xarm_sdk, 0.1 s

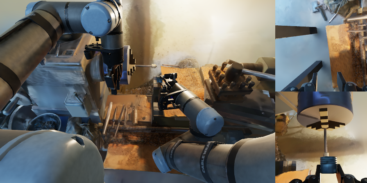R 591 -78 230, 86 39 -32, 35 -1 94, 29. L 493 116 273, -35 1 -94, 93 -14 -34, 36. Camera 89 -4 758, 63 5 -77, 6 -100 -2
right.set_servo_cartesian([590.8, -77.8, 230.0, 108.8, -8.5, 111.7])
right.set_gripper_position(282)
left.set_servo_cartesian([492.7, 115.6, 272.8, -159.9, 2.5, 82.2])
left.set_gripper_position(352)

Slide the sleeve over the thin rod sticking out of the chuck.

right.set_servo_cartesian([677.8, -112.1, 198.2, 109.6, -8.7, 113.0])
right.set_gripper_position(0)
left.set_servo_cartesian([458.9, 200.3, 272.1, -159.9, 2.5, 82.1])
left.set_gripper_position(355)
